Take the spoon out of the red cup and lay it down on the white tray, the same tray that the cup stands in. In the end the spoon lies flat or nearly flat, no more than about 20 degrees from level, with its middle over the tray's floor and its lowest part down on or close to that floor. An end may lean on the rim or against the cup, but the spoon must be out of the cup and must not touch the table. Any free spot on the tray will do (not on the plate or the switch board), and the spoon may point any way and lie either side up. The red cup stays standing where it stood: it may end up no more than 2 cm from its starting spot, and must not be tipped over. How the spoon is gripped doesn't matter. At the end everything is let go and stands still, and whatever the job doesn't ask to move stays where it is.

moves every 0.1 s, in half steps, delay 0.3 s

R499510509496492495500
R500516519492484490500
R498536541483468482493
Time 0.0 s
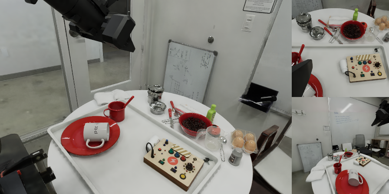C529 R485528363555563554571499429086

R497550557477456476493
R495564571470444469500
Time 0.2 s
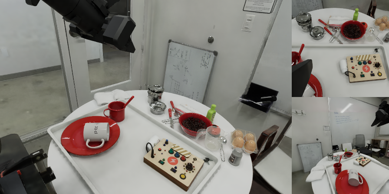C529 R485529364555563555572497431086

R495570575467438467500
R494572577466436464493
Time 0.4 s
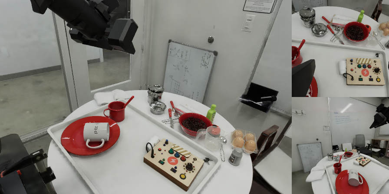C529 R485535370551563558582485445077

R494572577468436465493
R496574578468436465495
